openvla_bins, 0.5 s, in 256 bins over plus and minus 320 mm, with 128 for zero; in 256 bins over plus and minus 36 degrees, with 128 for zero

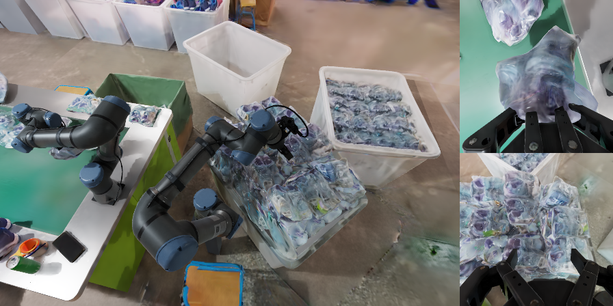R 233 -13 1020, 42 31 85, 51 70 -50, 88. L -969 -19 1319, 1 59 81, 83 45 -33, 23. Camera 1234, 0 -59 -81

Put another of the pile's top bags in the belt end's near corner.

128 128 128 128 128 128 255 110 176 102 128 93 81 0
